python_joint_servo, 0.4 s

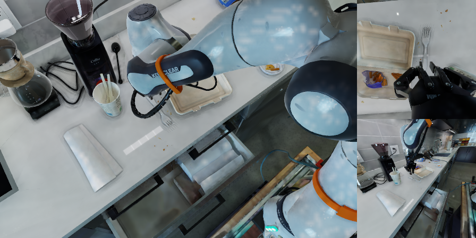R joints -5 16 13 -119 -5 134 17, 574 83 70, -2 1 -100, 11 99 0, 28. Camera 149 327 836, 34 -29 -89, -63 -77 0
arm.servo_j([-0.083, 0.276, 0.230, -2.076, -0.079, 2.337, 0.302])
arm.gripper.move(0.028)

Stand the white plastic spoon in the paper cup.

arm.servo_j([-0.061, 0.352, 0.218, -2.086, -0.123, 2.435, 0.329])
